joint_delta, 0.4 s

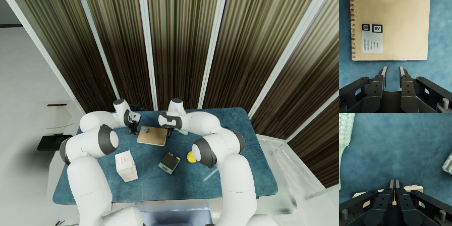R joints 13 48 11 -86 6 127 71, 615 46 39, -19 16 -97, -97 13 21, 1. L joints 24 43 -19 -99 6 137 58, 649 304 35, -4 -16 -99, -99 14 1, 20. Camera -45 15 1099, 64 2 -77, 2 -100 -1

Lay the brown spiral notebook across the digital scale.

R501519500516500505497499 L495522502518500504501500
